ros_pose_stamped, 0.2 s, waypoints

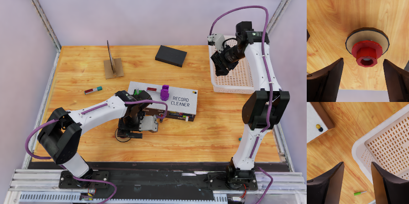R 439 -270 205, 32 39 -86, 78 -62 0, 44. L 203 146 82, 1 0 -100, -100 7 -1, 66. Camera -171 17 974, 50 1 -87, 1 -100 0
right_pose: {position: {x: 0.4394, y: -0.2697, z: 0.2048}, orientation: {x: -0.869, y: -0.420, z: -0.236, w: 0.111}}
right_gripper: {position: 0.0444}
left_pose: {position: {x: 0.2030, y: 0.1462, z: 0.0820}, orientation: {x: -0.682, y: 0.731, z: -0.004, w: 0.004}}
left_gripper: {position: 0.0662}

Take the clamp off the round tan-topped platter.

right_gripper: {position: 0.0453}
left_pose: {position: {x: 0.1991, y: 0.1488, z: 0.0698}, orientation: {x: -0.685, y: 0.728, z: 0.009, w: 0.009}}
left_gripper: {position: 0.0664}
